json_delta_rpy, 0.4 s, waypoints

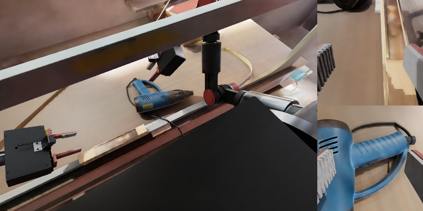R 477 -206 150, 19 54 -82, 94 -33 0, 55. L 360 144 125, -1 -84 -54, -100 1 1, 55. Base. Head -29 60. Camera 101 -29 613, 43 -24 -87, -50 -87 -1

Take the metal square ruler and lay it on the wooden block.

{"right": {"position": {"x": 0.3, "y": -0.2, "z": 0.1}, "rotation": {"roll": 0.0, "pitch": 0.0, "yaw": -0.1}}, "left": {"position": {"x": -0.2, "y": 0.0, "z": 0.0}, "grip": 0.79}, "base": {"forward": 1.0, "left": 18.7, "turn_left": 0.0}, "head": {"pan": 0.1, "tilt": -0.1}}
